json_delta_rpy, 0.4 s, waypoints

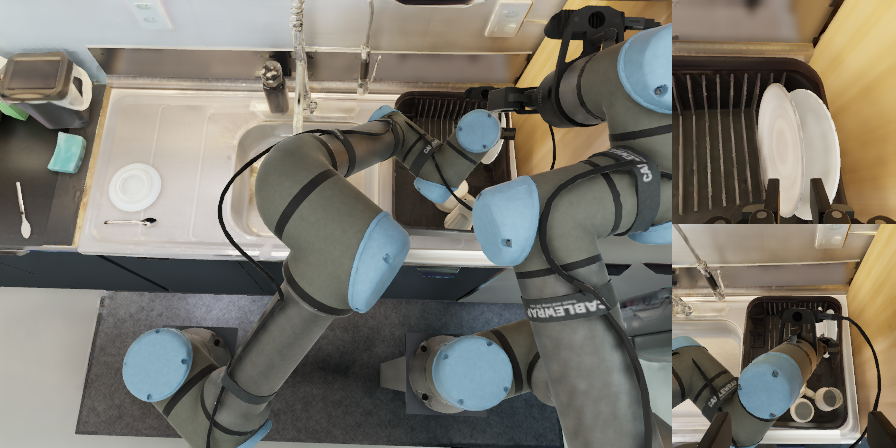R 380 -315 598, 46 1 -89, 0 -100 -1, 88. L 556 -380 212, 48 -34 -81, -19 -94 28, 23. Camera -13 -42 1204, 31 2 -95, 3 -100 -1

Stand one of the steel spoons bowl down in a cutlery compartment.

{"left": {"position": {"x": 47.7, "y": 183.3, "z": 38.3}, "rotation": {"roll": 7.2, "pitch": 2.8, "yaw": 24.7}, "grip": 0.27}}
